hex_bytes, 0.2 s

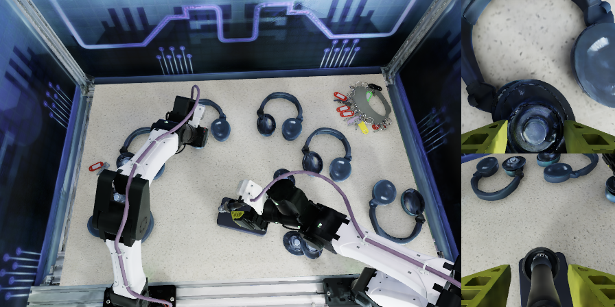R 13 765 184, -78 57 27, 37 7 93, 43. L -129 872 451, 13 89 43, 96 -1 -27, 44. Camera 917, -1 92 40, 100 1 0

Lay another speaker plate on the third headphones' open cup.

8008008008008008008767FA7FE7FF7FB80A801C95
